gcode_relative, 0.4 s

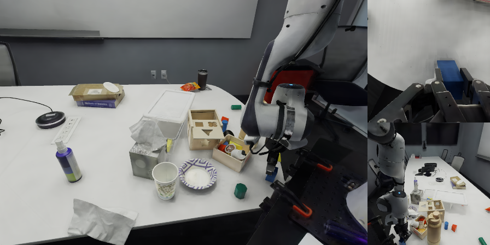R 273 -89 51, -10 -3 -99, 28 -96 0, 30. Camera 172 513 609, 57 -59 -57, -71 -71 3

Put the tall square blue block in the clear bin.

G91 G1 X14.3 Y12.7 Z60.9 A-0.4 B0.7 C6.9 S0.0
